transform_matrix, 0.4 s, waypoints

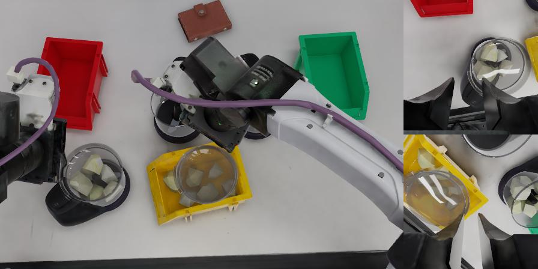R 273 -21 150, 20 28 -94, 86 -51 3, 22. L 230 263 172, 57 -10 -81, -18 -98 0, 40. Camera -1 13 868, 36 0 -93, -1 -100 0
right matrix: 0.466 0.862 0.197 0.273 0.814 -0.506 0.285 -0.021 0.345 0.027 -0.938 0.150; gripper: 0.022
left matrix: 0.801 -0.179 0.571 0.230 -0.146 -0.984 -0.104 0.263 0.580 0.000 -0.814 0.172; gripper: 0.040

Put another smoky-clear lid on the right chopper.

right matrix: 0.467 0.864 0.186 0.273 0.820 -0.502 0.273 -0.022 0.329 0.026 -0.944 0.146
left matrix: 0.801 -0.179 0.571 0.230 -0.146 -0.984 -0.105 0.263 0.581 0.001 -0.814 0.172
